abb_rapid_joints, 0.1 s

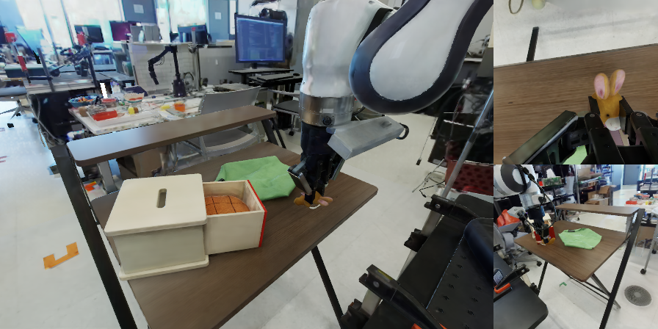R joints -8 32 10 -127 -28 157 31, 529 34 76, -1 -8 -100, 8 99 -8, 24. Camera 290 406 366, 69 -55 -47, -61 -79 2
MoveAbsJ [-8.0,32.4,10.1,-127.0,-27.7,157.3,30.9], vmax, fine, tool0;
g_MoveTo 24.0;

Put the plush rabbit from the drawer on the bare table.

MoveAbsJ [-9.1,37.1,10.4,-123.7,-27.1,158.9,28.7], vmax, fine, tool0;
g_MoveTo 0.0;
